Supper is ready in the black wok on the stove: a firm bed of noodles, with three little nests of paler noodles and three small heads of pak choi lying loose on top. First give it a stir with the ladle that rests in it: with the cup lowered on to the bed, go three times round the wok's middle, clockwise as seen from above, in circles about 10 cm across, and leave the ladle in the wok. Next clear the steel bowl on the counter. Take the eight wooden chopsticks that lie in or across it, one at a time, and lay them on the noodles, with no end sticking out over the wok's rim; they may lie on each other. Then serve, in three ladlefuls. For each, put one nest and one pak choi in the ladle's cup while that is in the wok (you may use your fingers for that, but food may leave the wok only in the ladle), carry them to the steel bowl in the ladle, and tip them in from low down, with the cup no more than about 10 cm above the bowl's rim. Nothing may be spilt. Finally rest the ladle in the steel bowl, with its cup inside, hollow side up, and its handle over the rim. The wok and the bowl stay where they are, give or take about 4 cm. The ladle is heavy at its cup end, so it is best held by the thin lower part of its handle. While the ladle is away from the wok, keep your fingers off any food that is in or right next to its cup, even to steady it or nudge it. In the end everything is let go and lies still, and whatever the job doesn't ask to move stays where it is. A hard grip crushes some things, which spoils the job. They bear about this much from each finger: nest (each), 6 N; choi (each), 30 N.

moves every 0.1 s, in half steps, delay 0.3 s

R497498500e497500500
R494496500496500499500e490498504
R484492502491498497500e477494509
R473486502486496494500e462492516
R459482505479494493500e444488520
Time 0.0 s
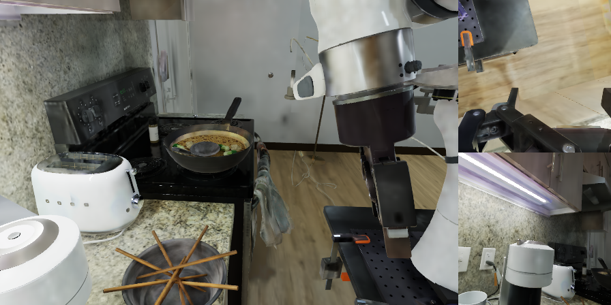C524 R547559313523594475467483407089e641460365

R445480508476494490500e425486522
R432480512472494489500e408486522
R422486522470496488500e394488519
R413494535472496486500e384492515
R403504550473496487500e377496508
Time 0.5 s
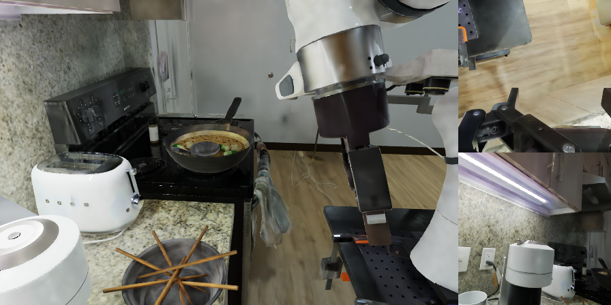C524 R541557316525591466468474409089e634459368

R394514564476498490500e371502500
R389524582480498492500e370508490
R388532600486500494500e370514481
R388536617491500497500e372518470
R389536632499500501500e378524461
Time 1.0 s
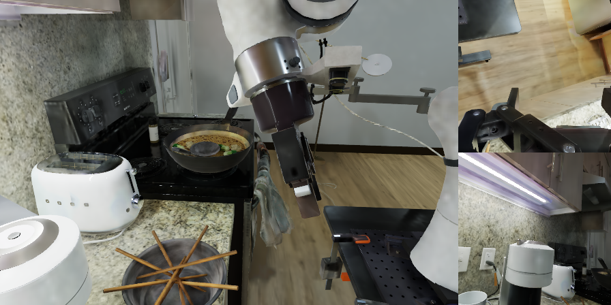C524 R525559328529583452467461414089e617459371

R394530645504498504500e385528451
R399518656510498510500e393532443
R404502663518496513500e405534431
R409480663526492517500e417534421
R416456659531490520500e426536416
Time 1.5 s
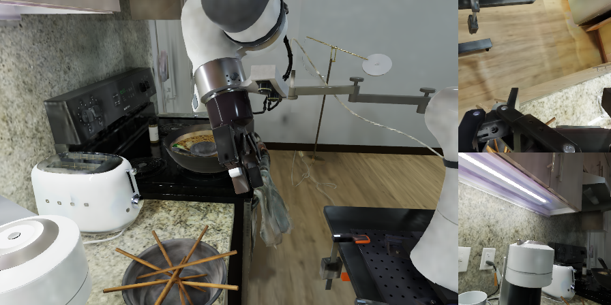C524 R507567354525583450465459416089e599461367

R423432649536486521500e437536410
R433410636538484521500e447536408
R440392618541482521500e457536407
R447378599543480519500e465536410
R455372580541480518500e474534413
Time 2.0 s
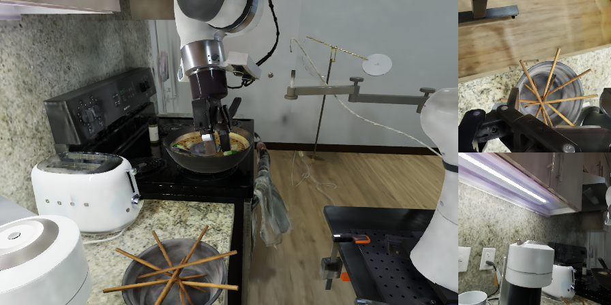C524 R494560385515593465473470409089e588466357

R464372560540480517500e480534418
R475378543535482515500e485530427
R483392528531484511500e490528436
R489414517523488508500e491522449
R493440510516490504500e490518465
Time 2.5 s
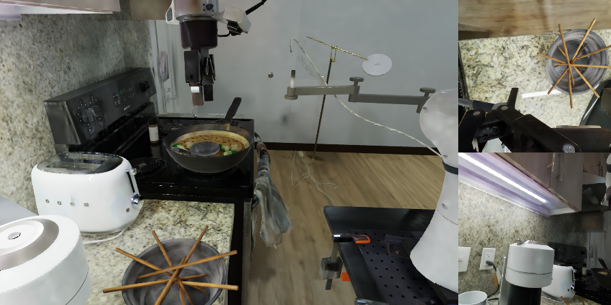C524 R486538401504599489486490402089e585470345

R496466504509494503500e491514477
R499482501504496501500
R501488499
R501490499
R501490496
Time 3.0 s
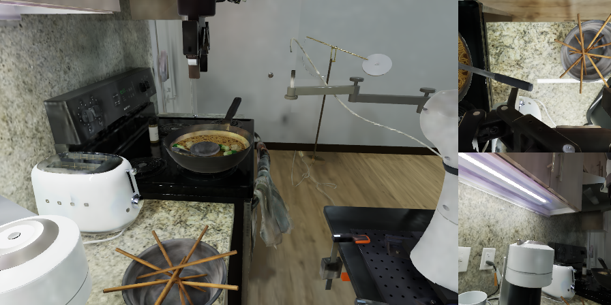C524 R484528403500600500491500400089e584472339

R501490496
R501492496
R500492497
R499496499
hold
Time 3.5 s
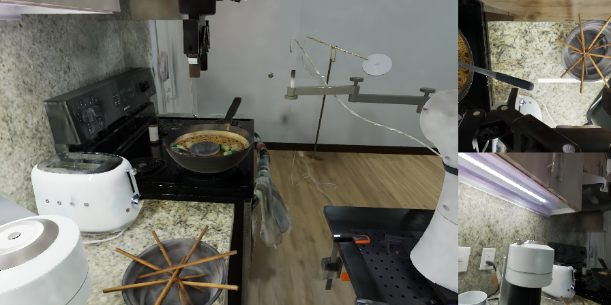C524 R484527403500600500491500400089e584473338

hold
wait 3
R496522521501516499500
R493544541501532499500
R491566558501548499500
R488580567501554499500
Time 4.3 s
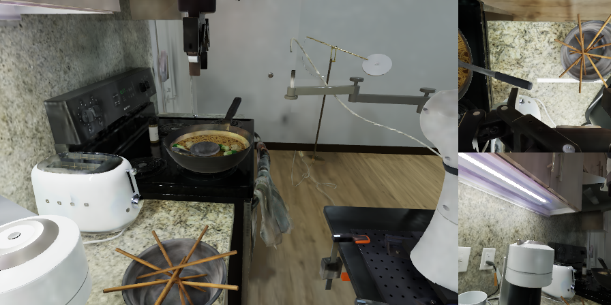C524 R484527403500600500491500400089e583473338

R485588572503558500500
R482588572506560500500
R484586571506560500500
R482584569507560501500
R482584569507558501500
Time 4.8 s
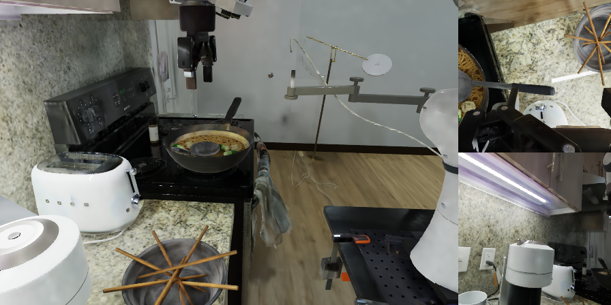C524 R483538414501600499462499407089e576478339

R482582569507558501500
R484582571506560503500
R484582571506560503500
R484580571506560503500
R484580571506560500500
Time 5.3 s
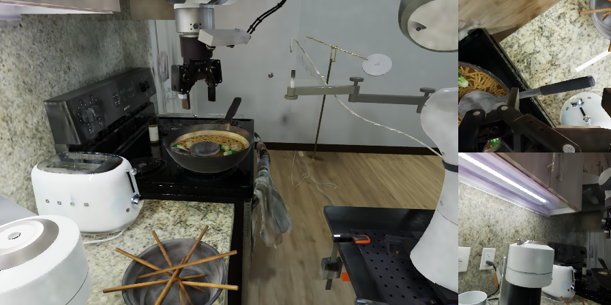C524 R481551424501600500435501424089e567484341

R481578571506560500500
R478576571507558501500
R477574572507558501500
R478572571507558501500
R477572572506560503500
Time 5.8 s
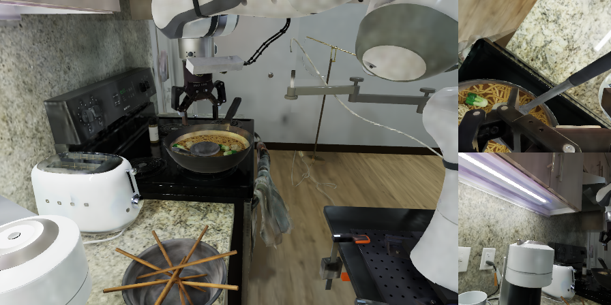C524 R480566437502600500413501451089e558492346

R477572572506560503500
R477572572506558503460
R477572572507558501460
R476572567507554501460
R478566557507546501462
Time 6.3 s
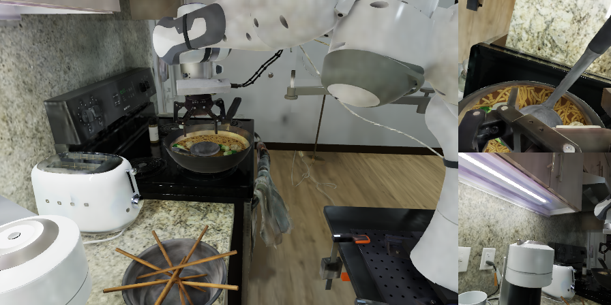C524 R479581450502600501401502488086e550503354

R479554544506536503473
R479544530506524503483
R482536519506516503493
R483530511504512504500
R486526509504508504500
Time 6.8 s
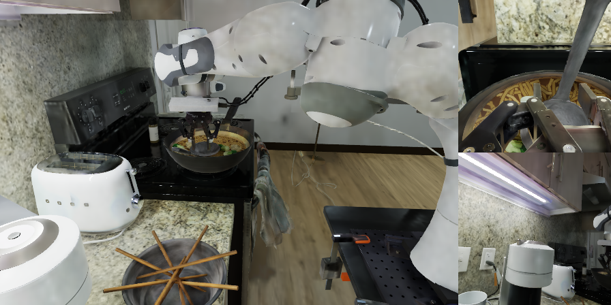C524 R477594459503600502401502513038e545511360

R486522509504508504500
R487520510503508503500
R489518509503508503500
R489518509501506504500
R489516509503506506500
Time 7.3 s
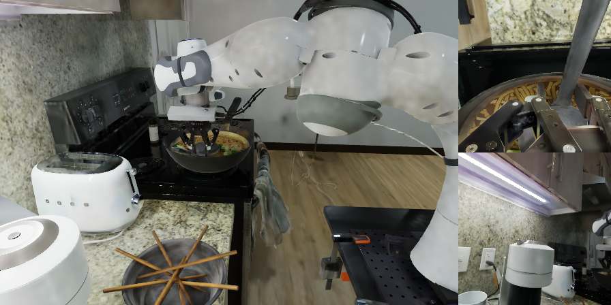C524 R477599460503600503401503515038e544515361

R487512507503506506500
R487506504501506504500
R489502503503504503500
R489500503501504504500
R489500503501504504500
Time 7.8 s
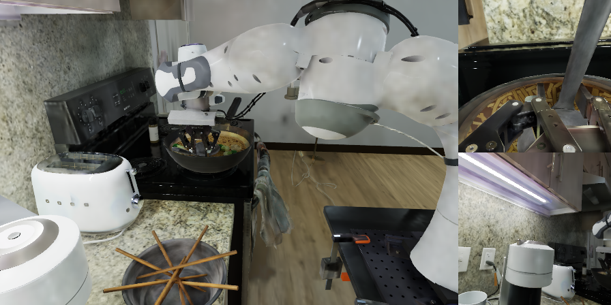C524 R477602461503600503401502516038e543516362

R489500503501504504500
R490500501
R492498500
R496496499
R499494499
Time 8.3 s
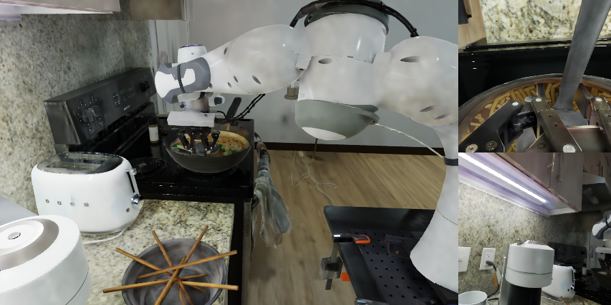C524 R476603461502600504401501517038e543516362

R500494497
R501494496
R501496496
R503498497
R503500497
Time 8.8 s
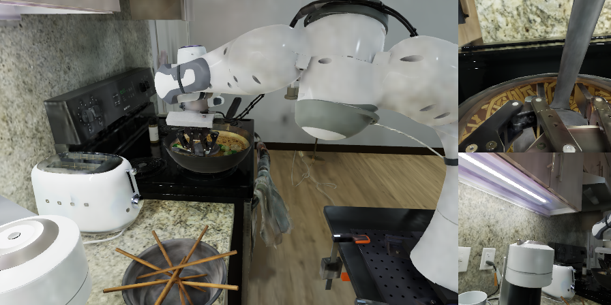C524 R475603462501600504402500518038e543516362

R504500499
R506502500
R506500500
R506500500
R506500500
R506500500
R504500499
hold
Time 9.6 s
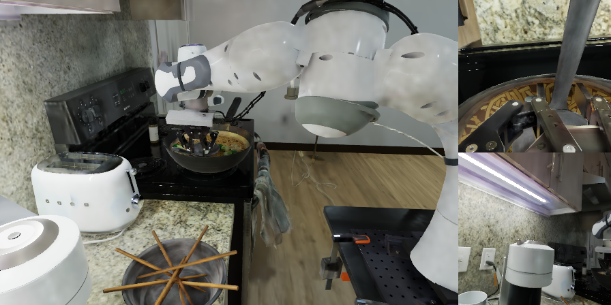C524 R475602461500600503402500518038e543516363

hold
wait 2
R500500497500500500462
R500500497500500500462
R500500497500500500465
R501500499500500500475
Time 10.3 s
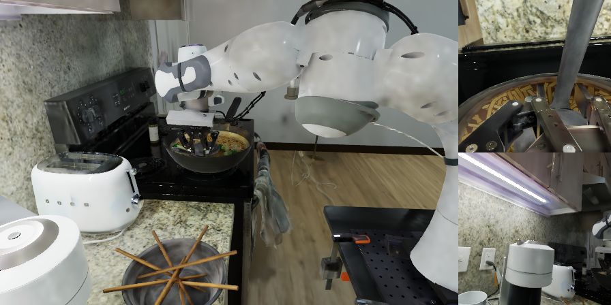C524 R475602461501600504402500518035e543516363

R501500499500500500481
R501500499500500500481
R501500499500500500481
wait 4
R496494504492500503490
R493488507485500507490
R490482513476500510490
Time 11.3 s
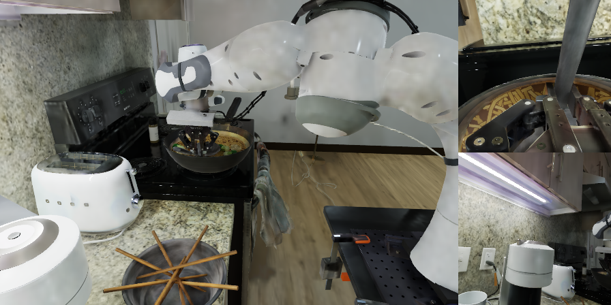C524 R475602461501600503402500518019e544515363

R486478517469500514490
R465474533465500519490
R448472547462500522490
R431482567476500516490
R423492578490498510490
R434500564
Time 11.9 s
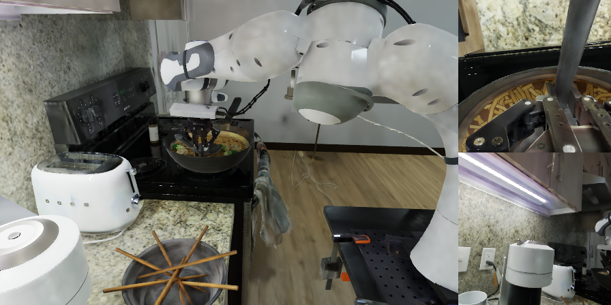C524 R474600463495599489402497520019e545513373

R451516567506498497490
R467530577510500493490
R479536572510500493490
R506540576511498491490
R529542579511496491490
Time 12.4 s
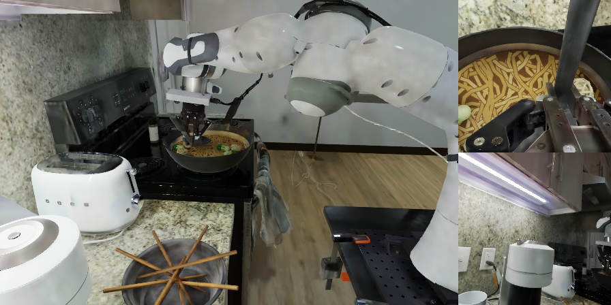C524 R466595476488598487402491520019e547517390

R537538573511496491490
R557534562511494491490
R573530549510492493490
R582526536510492493490
R591522511506492494490
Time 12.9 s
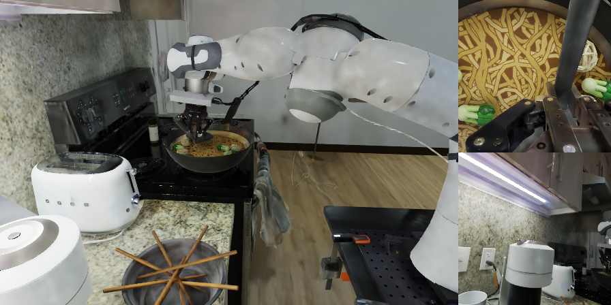C524 R470598488490599492402491519019e548521396

R595514487503492497490
R589504470500494500490
R583498447496494501490
R576496429493496501490
R566494427492496503490
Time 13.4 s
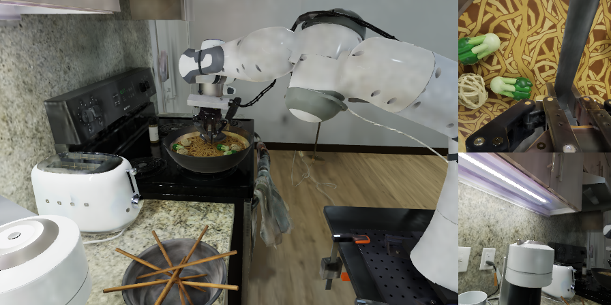C524 R484601491493600495401494514019e547518391

R545492418489496503490
R528488412486494503490
R516486418487494504490
R492484419486494503490
R475484422486496503490
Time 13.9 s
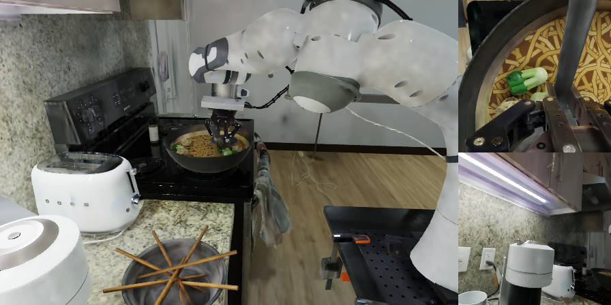C524 R493600478493599489401494512019e546510378

R467482437487496502490
R446484455490496501490
R429484469492498500490
R423484484493500501490
R412488509497500500490
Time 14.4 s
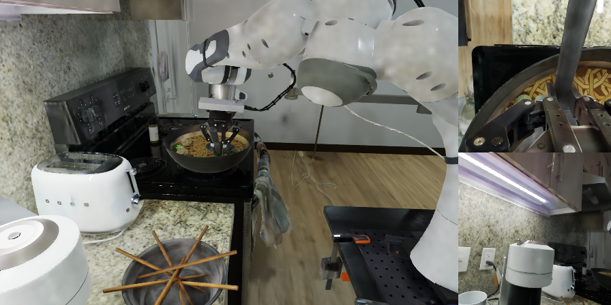C524 R489599463492598481400494508019e547506372

R408492533500498500490
R415498543
R426508570506498494490
R436516588510498493490
R447522588511498491490
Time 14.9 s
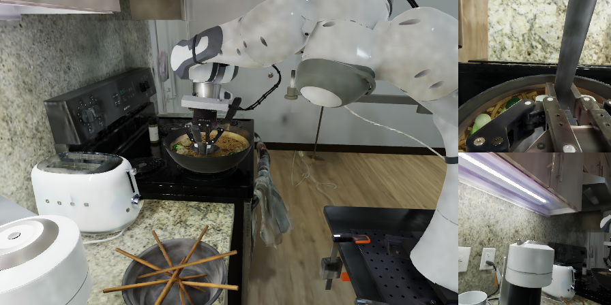C524 R475596459490597479401491505019e547508376

R467528596511496491490
R485532601514494491490
R497534595513496490490
R518534590511496491490
R536534586513494493490
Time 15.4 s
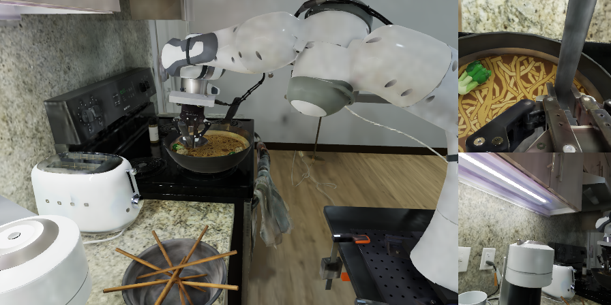C524 R466596474490598486401490503019e547516388

R544532577513494493490
R563528565513492493490
R578526552510492493490
R585524539508492494490
R592518515504492496490
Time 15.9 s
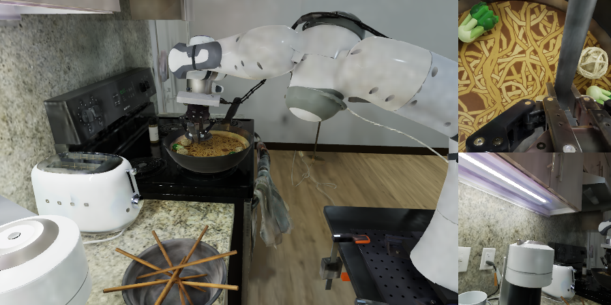C524 R472598488491599491400491501019e548520395

R596510491500494497490
R592502475499494499490
R583494453494494500490
R574490436492494500490
R565488434492494500490
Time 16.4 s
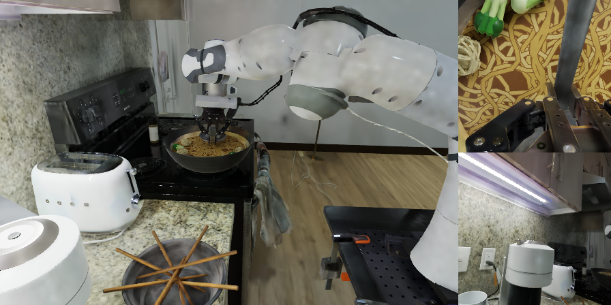C524 R488601491494600493400494497019e547517391

R546484422489494500490
R532482413487496502490
R519482418487496502490
R497480421487496499490
R477480424487494499490
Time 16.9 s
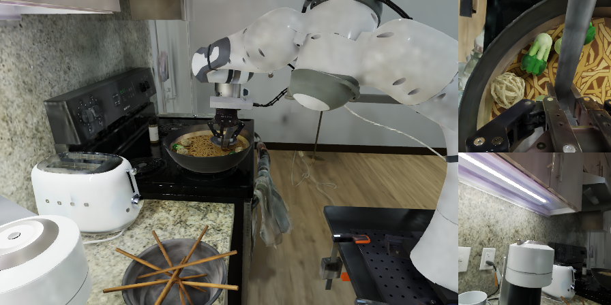C524 R497601479495599487400494494019e547510380

R468480438489496500490
R449482455493498499490
R432484469494498500490
R428484482
R415486506500500500490
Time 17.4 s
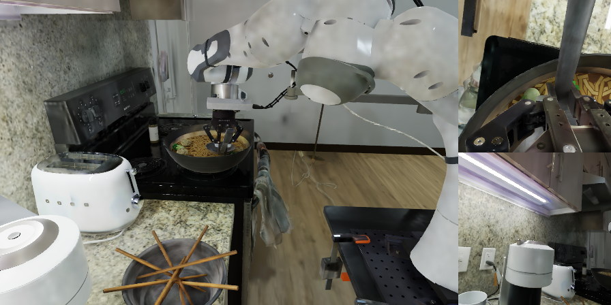C524 R493599463496598479401494490019e547506373

R410490529503500500490
R417496542504498499490
R426506567507498496490
R434516587510498496490
R444522588511498494490
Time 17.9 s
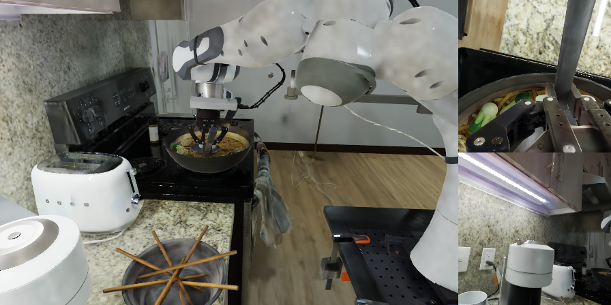C524 R479597459494598479401491487019e547508375

R465526598513496496490
R480530603514496494490
R488530598513496496490
R508530595513496496490
R525530592511496497490
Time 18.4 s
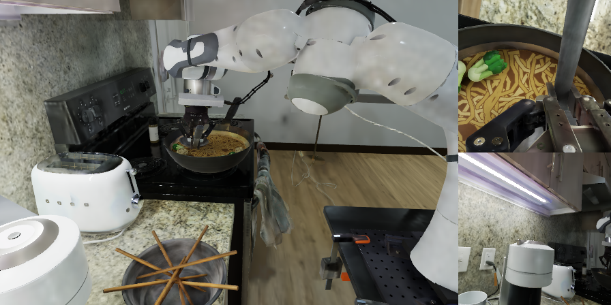C524 R471596471493599485402491485019e546514385

R535530585511494497490
R553526572510492499490
R568524559508492497490
R577520547506492497490
R586516523503494497490
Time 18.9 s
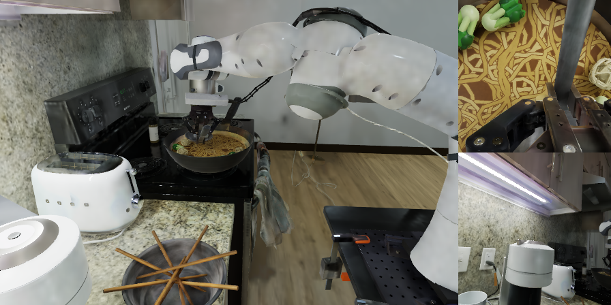C524 R476598487493599491402492483019e548518394

R592508501499494499490
R586500484497494500490
R577492458494494500490
R572488441492494500490
R563486436490494499490
